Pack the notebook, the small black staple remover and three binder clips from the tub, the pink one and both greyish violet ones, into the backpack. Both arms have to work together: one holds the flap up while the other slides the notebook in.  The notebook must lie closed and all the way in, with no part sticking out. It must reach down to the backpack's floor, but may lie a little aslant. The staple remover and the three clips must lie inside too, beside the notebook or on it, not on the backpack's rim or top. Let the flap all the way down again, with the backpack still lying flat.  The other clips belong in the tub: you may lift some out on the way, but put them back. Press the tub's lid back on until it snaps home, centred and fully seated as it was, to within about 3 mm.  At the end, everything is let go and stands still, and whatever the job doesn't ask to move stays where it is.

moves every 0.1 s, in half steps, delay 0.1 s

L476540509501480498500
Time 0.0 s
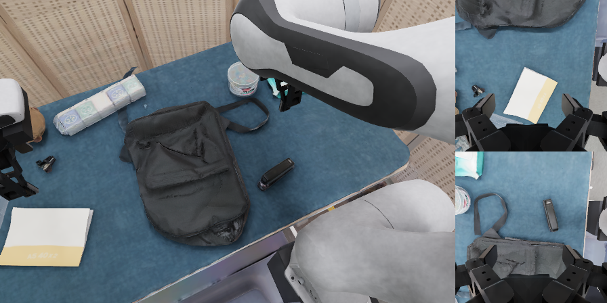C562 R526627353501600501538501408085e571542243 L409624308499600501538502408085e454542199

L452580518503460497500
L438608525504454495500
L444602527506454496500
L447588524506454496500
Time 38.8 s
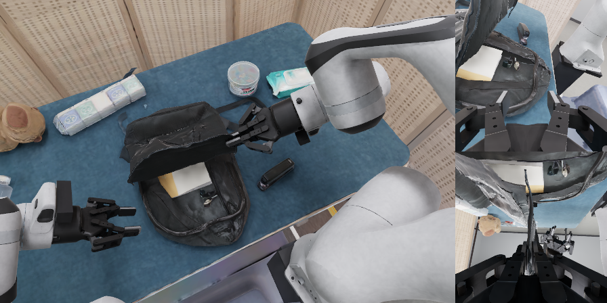C562 R502647336411542483522507403005e588541264 L445666296584552518542462418049e438534233

L487494494495498496500
L495498496
hold
hold
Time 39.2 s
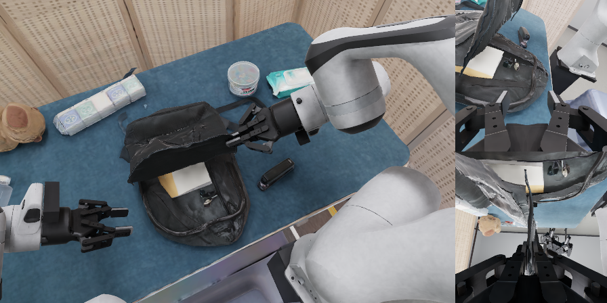C562 R502647336411542483522507403005e587541265 L443665296584550518542459419049e436534234

hold
R504524491 L489484519495498498500
R506546481 L477468540489494495500
R508564477 L468456556487494494500
R504562482 L472462551487496494500
R501556487 L474466547487494494495
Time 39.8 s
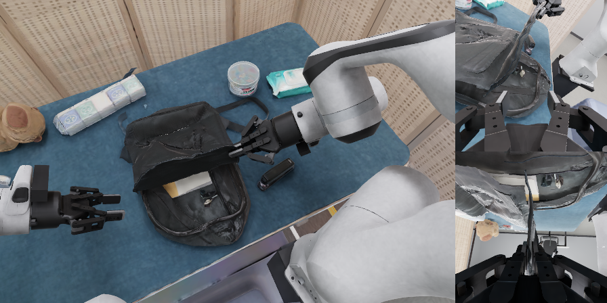C562 R503658332411542483522506403005e583539272 L438658305585549518544451424049e435534236

R502556490 L473464549487494494495
R501552494e421484581 L476462553487494494493
R500552496e405490582 L477464555485494493500
R499530497502500501516 L482468560485492493500
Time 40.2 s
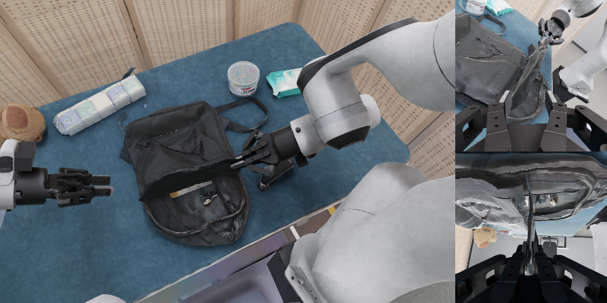C562 R504668330411542483522506403005e573536285 L433650315586548518546443432042e433535239

R497510501502500501516 L485470561487492494500
R502498496517486506517 L496476562485492493500
R511508490532474508507 L504478563485492495500
R514514484538468508500 L511486567485492493495
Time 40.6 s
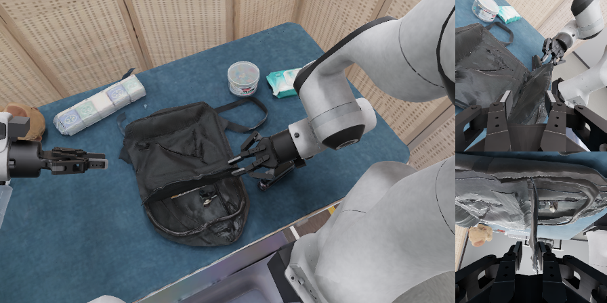C562 R504670329412542478532519407023e566536290 L432645328587546518547434442042e431536244

R513514486540468509500 L518490567485492493495
R509512480538468508500 L525498566485492493495
R512514479538468508500 L528502563485492495500
R510516478538468508500 L534504561486492496500
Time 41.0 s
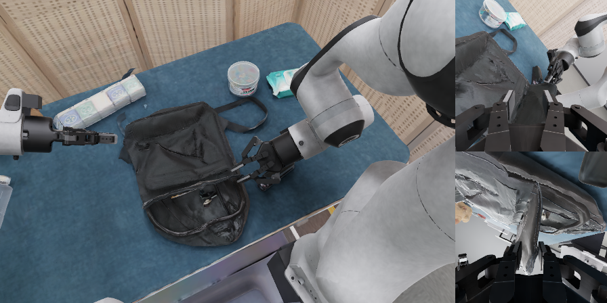C562 R507673325415544470550546427023e561536294 L437643341588544518547426452036e429538251

R510520478538470508500 L536506560487492494500
R509522480538470508500 L536510560487492494500
R509524480539468507500 L534512561487492494500
R507526479539468507500 L534512561486492496495
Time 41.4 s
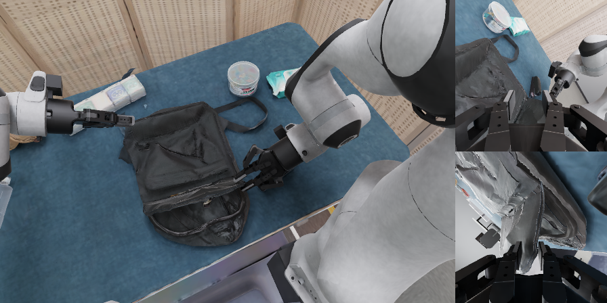C562 R509677320420548463560567457023e558536296 L444644353588543519547420462036e428540258

R506528481538468508500 L536512560487492494495
R511530485538470508500 L536514560489494495500
R513530491538470508500 L534516561489494495500
R533508509526480505500 L533518563488494497500
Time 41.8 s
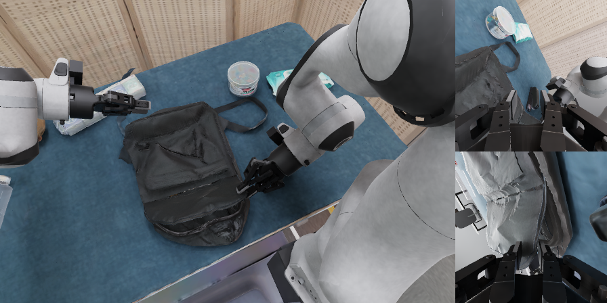C562 R511682317427554459562578493023e556537297 L452647364589542519545415472031e427543266

R555490523514490504500 L534518561490492498500
R547466574514496489495 L534520560491494496500
R519454612517500477495 L533520559491494496500
R493448631519498467492e556494444 L531522562489494495500
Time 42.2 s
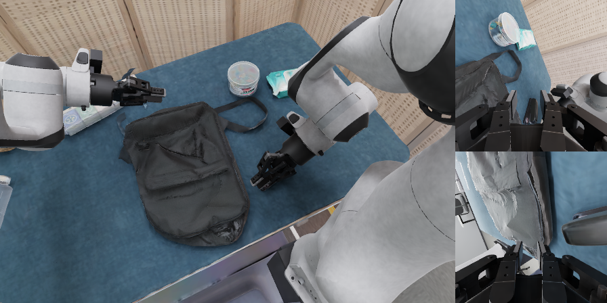C562 R519677331433564464567574505018e563536293 L459651376589541519544412480031e426548274

R500456616515498467495e498496479 L533522563491494496500
R509462616515498467491 L534524560491494496500
R505456623516500470495 L532526561491494496500
R507460624517500468492 L530524560491494496500
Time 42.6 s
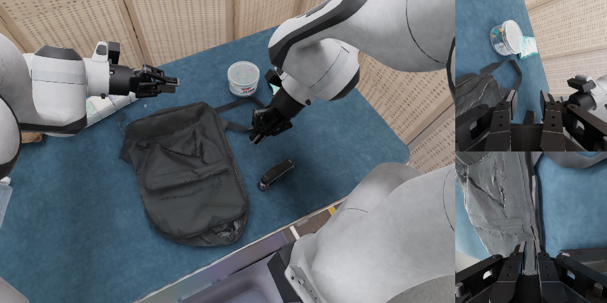C562 R519667357449582473582555514007e565535288 L467655388590540520542410489031e426555283

R510468623515498467495 L532524561491494496500
R510480628514498469492 L532526561492494499500
R511488630516498470500 L532526561493494497500
R513504631515498472500 L531526562491494496500
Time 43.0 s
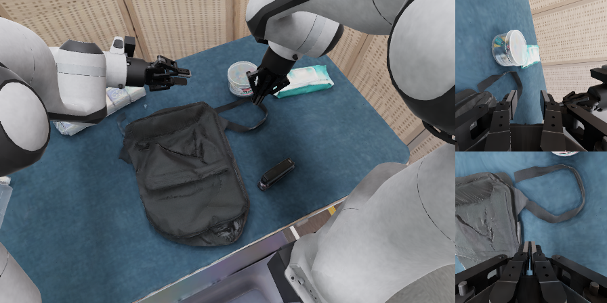C562 R521662384470594483592533520001e554537296 L474660400590539521541409496031e427563291

R512512628514500474500 L530526560491496496500
R517522631512500475499 L532526561490496498500
R516524633514500474499 L533526559490494498500
R512520618513498477499 L533536548493494497500
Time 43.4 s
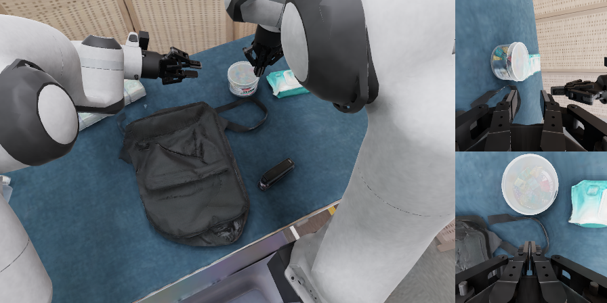C562 R525665411489599494597512523001e538544310 L480665411590538522538408504031e429573299

R509516601511498481499 L534546537493496497500
R509512568506500487499 L530548527495498498493
R507508547503500493499 L527540523496498498493
R501504518e502510514 L519526515498498499495
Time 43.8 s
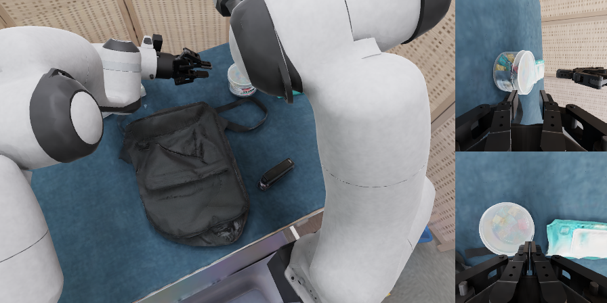C562 R527668427500600500597500524001e529552319 L487673417590538522537407509024e432581304

R499502506 L512518512
L503508508
L498504504
L497504501
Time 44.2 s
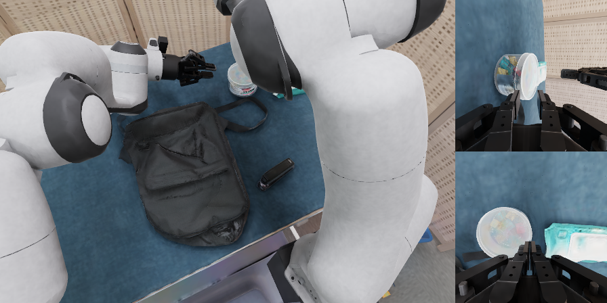C562 R527668427500600500597500524001e529553320 L489675418590538522537407509024e433584306

L499504502
hold
L499504502
hold
hold
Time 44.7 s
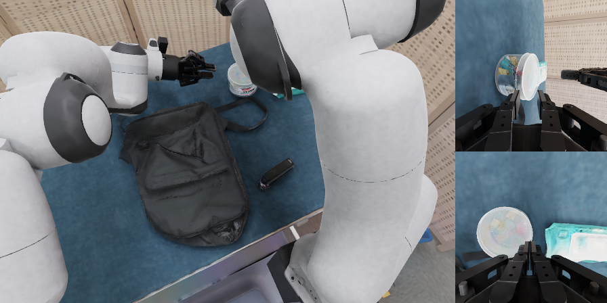C562 R527668427500600500597500524001e529553320 L489676418590538522537407509024e433585306

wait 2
L517534506
L535566509
L551564512
L552530515
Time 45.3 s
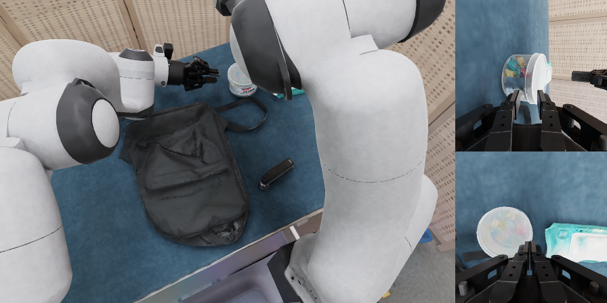C562 R527668427500600500597500524001e529553320 L495687419590537522536407509024e435590308

L531494514
L516496507
L509504500
L514502504
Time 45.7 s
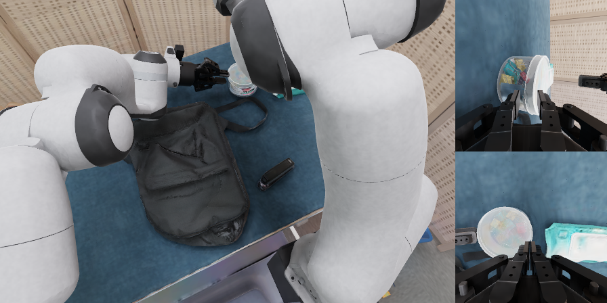C562 R527668427500600500597500524001e529553320 L500686421590538522536407509024e438594310

L512498503
L505500502
L498502499498498499476
L498500499498498499476
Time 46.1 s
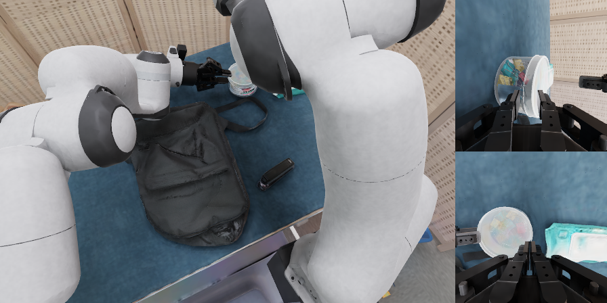C562 R527668427500600500597500524001e529553320 L501686421590537523536407509020e438594310

L501500498500500500479
L501500498499500502485
L501500498499500502485
L501500498500500500485
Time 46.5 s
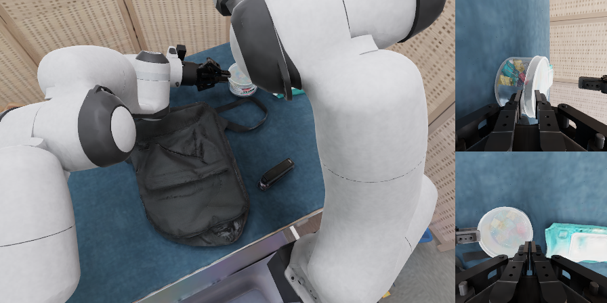C562 R527668427500600500597500524001e529553320 L501686421590538523536407510015e438594310

hold
hold
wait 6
R503528499
R507556499
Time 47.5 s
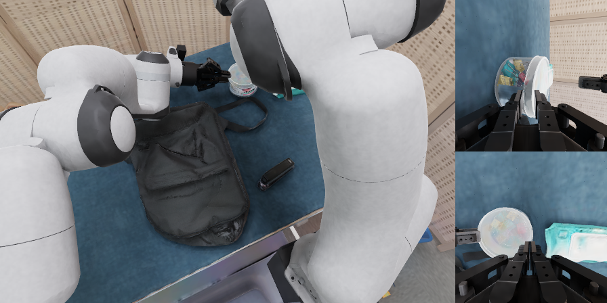C562 R527669427499600500597501524001e529554321 L501686421590537523536407509015e438594310

R508568501
R505558504
R498530504
R498522504
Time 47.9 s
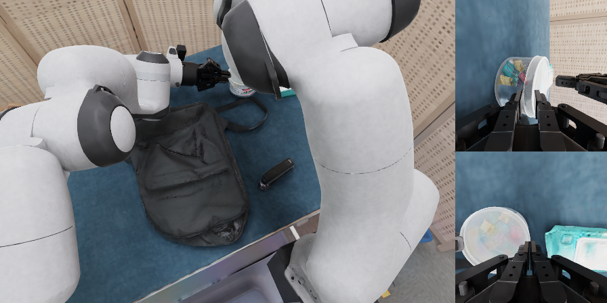C562 R528680427500600500597500524001e527557324 L501686421590537523536407509015e438594310

R499516502
R499512502
R499508502
R500510500
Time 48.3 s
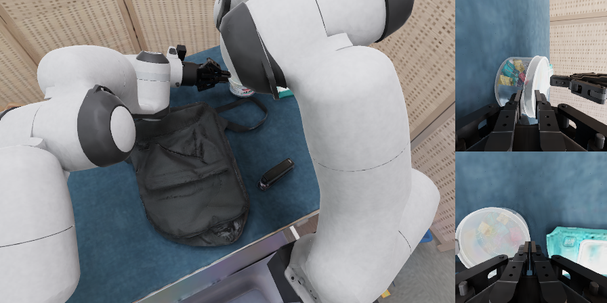C562 R528682427500600500597500524001e526558325 L501686421590537523536407509015e438594310

R500512500
R501512498
R501514498
R500516496
R500518496
R501522494
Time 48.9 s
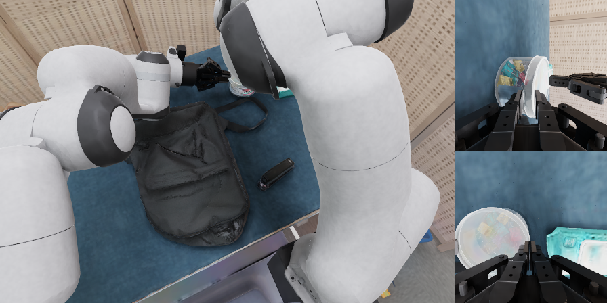C562 R528683427499600500597501524001e526558325 L501686421590537523536407509015e438594310

R501520494
R501520494
R501520494
R501520494
R501520494
R501520494
R501520494
R501520494
R501522494
R501526494
R501528492
R501530492
R502532490
R502534490
R501536487
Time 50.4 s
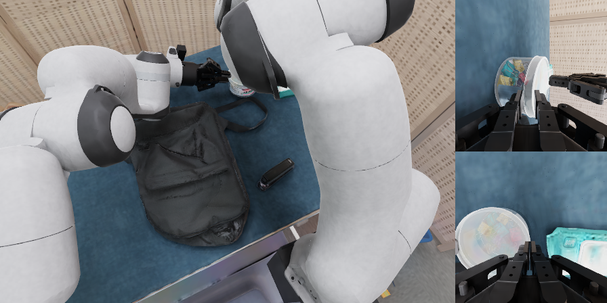C562 R528683427499600501597501524001e526558325 L501686421590537523536407509015e438594310

R501538487
R501538487 L498498499
R501538487 L496494498
R501538487 L496490498
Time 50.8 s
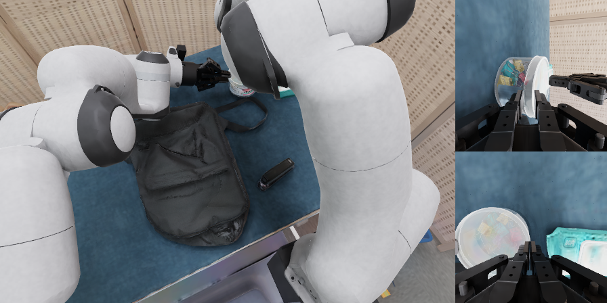C562 R528683427499600501597501524001e526558325 L501686421590537523536407509015e438594310

R501538487 L495486498
R501538487 L495482498
R501538487 L495478498
R501538487 L495476498
R501538487 L494476499
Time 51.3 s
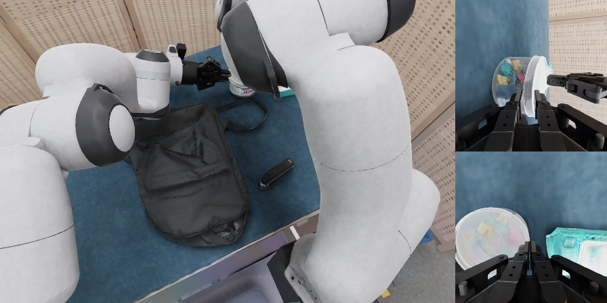C562 R528683427499600501597501524001e526558325 L501684421590538523537407509014e438593309

R499534488 L494484499
R498530490 L492496499
R498530490 L492496499
R498530490 L492496499
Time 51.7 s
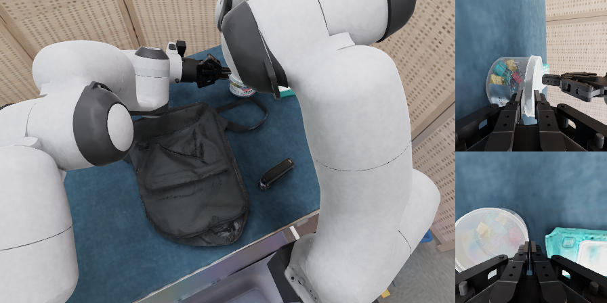C562 R529683427499600501597501524001e527558325 L501682421590537523536407509014e438591309

R498530490 L492496499
R498530490 L492496499
R498530490 L492496499
R498530490 L492496499
R498530490 L492496499
R498530490 L492496499
R495498496 L494496499
R496468500 L496498500
R509422504 L498498499
R525382512 L505498498
R523398506498514499499 L512478497499502497490
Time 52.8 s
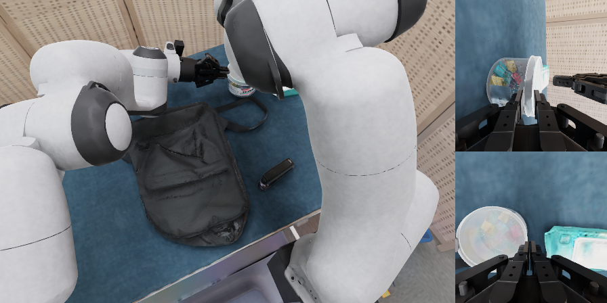C562 R530669428499600501597501524001e528555322 L500682421590537523536407509014e438590308

R506434505497526497499 L512456499501500494490
R485478504498538495514 L509442500500500491490
R482490505499548497500 L506446496501500489490
R485498504498552499500e494504504 L473442488501500487490
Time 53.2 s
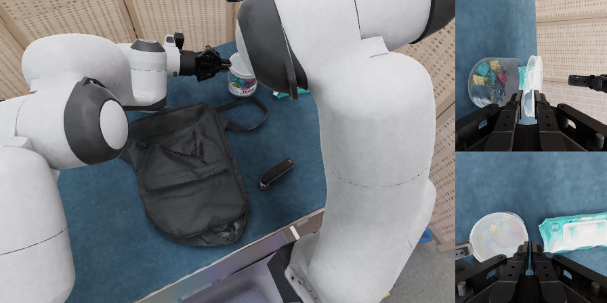C562 R529660429500600500600500497013e530551318 L502672422592533523532406508014e436586307

R482500505498550499492e494506504 L438430481503500484490
R477500507499550497492 L409430454504498482490
R477500507499552497500 L405442435506498483490
R476500504500552500500 L421478407503490488490
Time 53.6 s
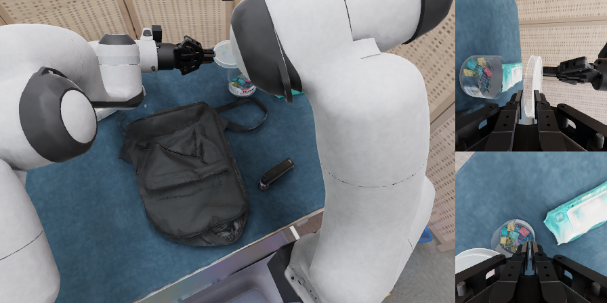C562 R525660429500600500591500459008e528552318 L484659415594522525521402506014e428576300

R478500505500550500500 L434494393501486492490
R480500504499550497504 L442506381502484495490
R476502504499550497500 L442504381502484495490
R476504504498550499507 L438506386502484495490
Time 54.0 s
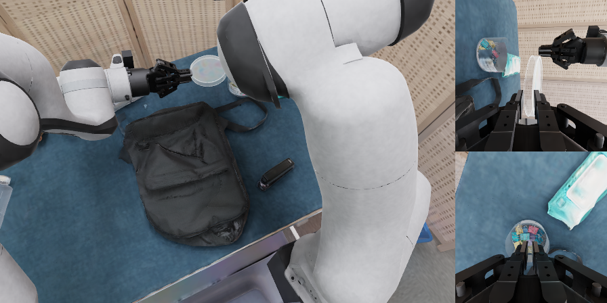C562 R520660430500600500569500428012e525554318 L470659393592517535516402507014e421562289

R481506502500552500500 L439510384502484495490
R488508503498552499500 L440514387503486493490
R486510502499550497500e490508502 L440518387502488495490
R487514500499550497500e491508505 L439522389502490495490
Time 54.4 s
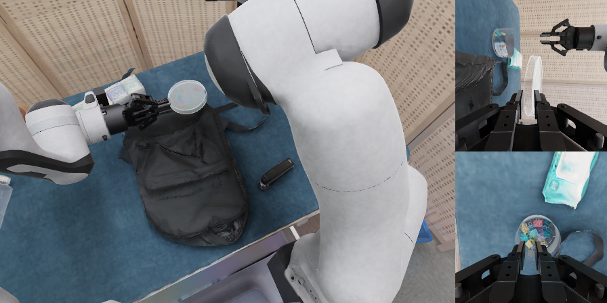C562 R516661430499600500537500407015e521556318 L456662369588513545512401507014e417553278

R489514499501550498500 L439524389503490497490
R492516499500550500500 L439526389503490497490
R490518498500552500500 L439530389502492496490
R492520499501552498500 L440530391502492496490
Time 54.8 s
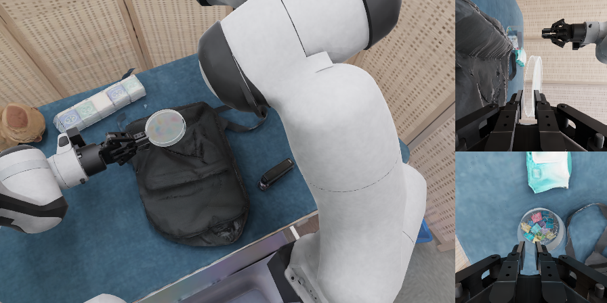C562 R514664430499600500499500400015e518557318 L443669346585511551510401506014e411552271

R492520499501550498500 L439530393502492496490
R493520497498550499500 L457544421502494496490
R493518497498550499500 L473556448
R494518499498550499500 L494556484499500502490
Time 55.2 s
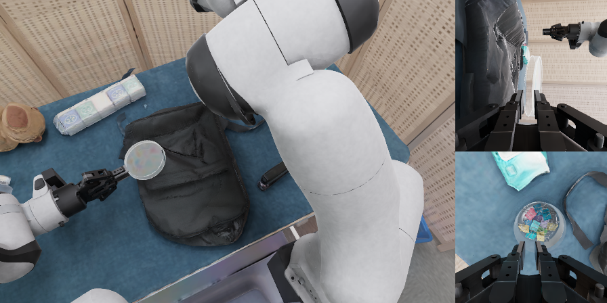C562 R513668429499600500462500407015e514560318 L432677329582510556508400506014e403554269

R489518499501552498500 L501542498497500503490
R492518499501546498500 L502526505494500508490
R494516499501538498500e493508501 L502524505494500508490
R496510498500526500500e501502503 L503514503496500505490
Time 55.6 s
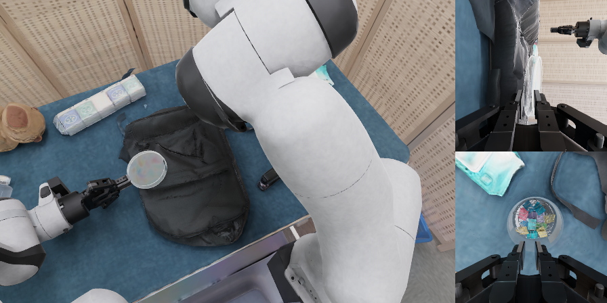C562 R511671428500600500433500426015e511562318 L432685328582515555512401509014e400559273

R498508499498516499500
R498502499498508499500 L502500501500498500514
L502500501500498500513
L502500501500500500513
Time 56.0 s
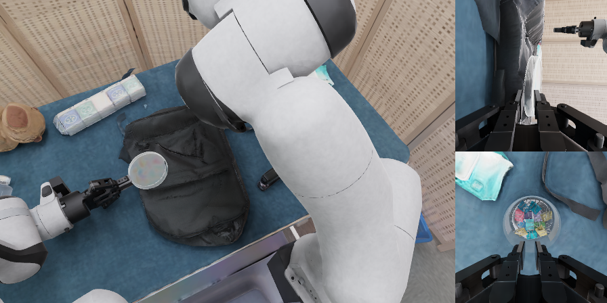C562 R510672428500600500428500431015e511563318 L432685329582516555513401509021e401559273

L500500500500500500506
hold
hold
hold
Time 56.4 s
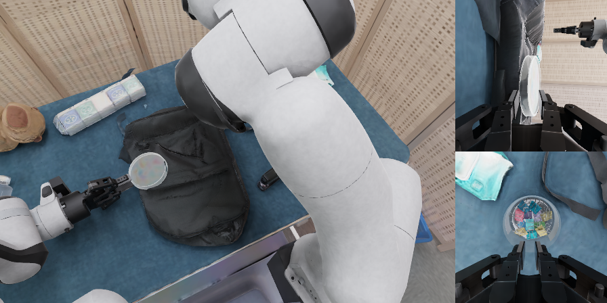C562 R510672428500600500428500431015e511563318 L432685329582516555513401509027e401559273

hold
hold
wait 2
L489498491
L477496483
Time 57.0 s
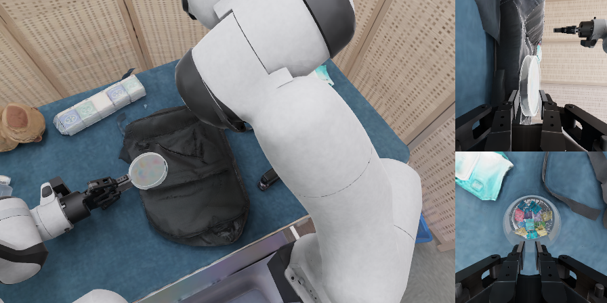C562 R510672428500600500428500431015e511563318 L432685328582516556513401509027e401558272

L482494448498508504500
L495494419496514509500
L514496388493520515506
L524498375493524516506
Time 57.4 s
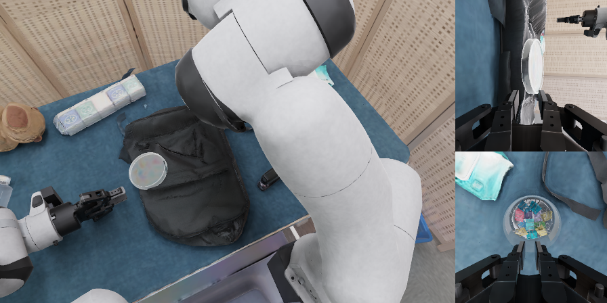C562 R510672428500600500428500431015e511563318 L431685313585522548519402511029e402555269

L530506395493522515507
L529514421494518513500
L524516452496514509500
L516510465498510505500
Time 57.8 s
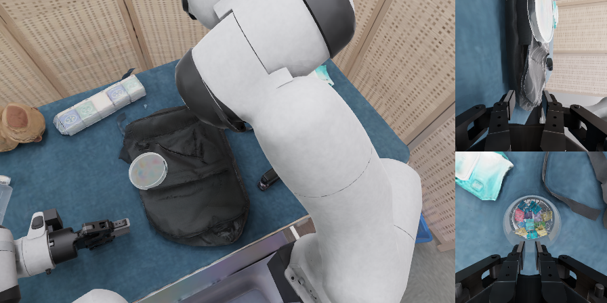C562 R510672428500600500428500431015e511563318 L437687295589531534529405512036e406550264

L504502486
L501500494
hold
hold
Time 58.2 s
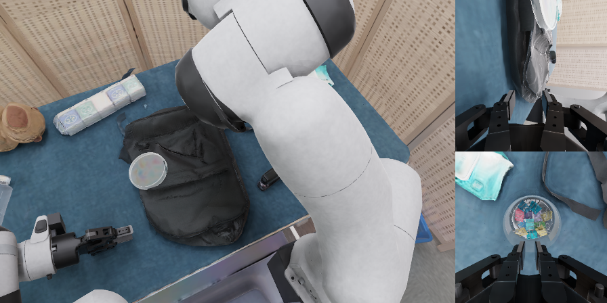C562 R510672428500600500428500431015e512563318 L437687294589532533530405511036e407550265

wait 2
R508512493501480503500 L519508517
R513524486504458506500 L540516533
R519530482505452509492 L551520543
R517526481504452511492 L545520536
R514524484504452511491 L526510525
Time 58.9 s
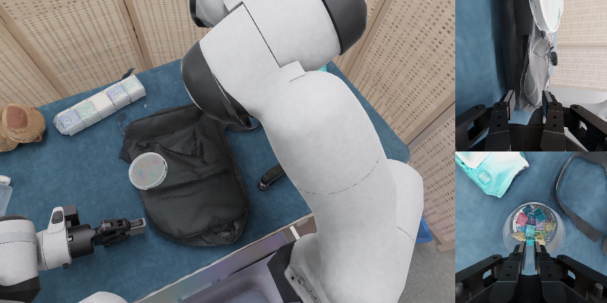C562 R514677425496600501455499411007e515561319 L446690300589532532530405511036e408551268

R514528484505452509500 L519504517
R512532483503456508494 L511504509
R509534484503460508500 L505502504
R503546493504478506500 L500490500
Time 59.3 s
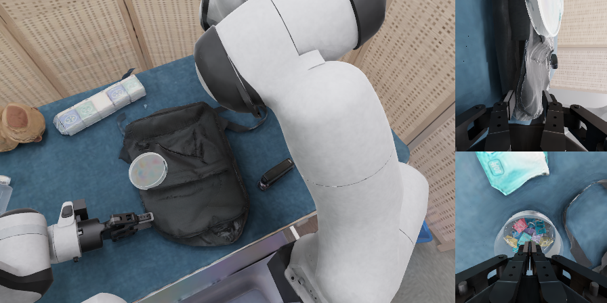C562 R516684422491600500487499401001e518560321 L449690303589532533530405511036e410550269

R500560496503496503500 L500476500
R495548498 L505478494
R493526501e500510513 L511488485
R497506503e510500507 L515500481
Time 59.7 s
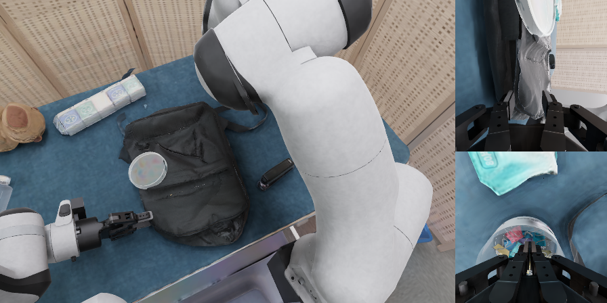C562 R516693422490599501489500401001e518563325 L450687301589532533530405511036e412548266

R502508501 L513500482
R501516498 L511482496499500502512
R496516500 L513462506500500500512
R497514501 L516452514500500500523
